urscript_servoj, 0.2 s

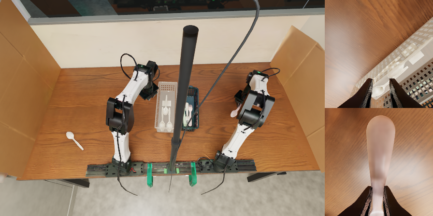R joints -26 113 93 -71 1 18, 323 -422 94, -6 1 -100, -70 -71 4, 14. L joints -22 110 103 -75 0 -62, 366 109 157, 10 -3 -99, 65 -76 9, 22. Camera -199 46 985, 51 -1 -86, -3 -100 -1
servoj([-0.4585, 1.9754, 1.6238, -1.2424, 0.0106, 0.3108]) # right
rq_move(215) # right
servoj([-0.3902, 1.9253, 1.7959, -1.3102, 0.0083, -1.0828]) # left
rq_move(194) # left

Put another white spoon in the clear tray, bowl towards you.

servoj([-0.2739, 1.8508, 1.6726, -1.3546, 0.0306, 0.3828]) # right
rq_move(255) # right
servoj([-0.2129, 1.7502, 1.5606, -1.2890, 0.0249, -1.3246]) # left
rq_move(197) # left
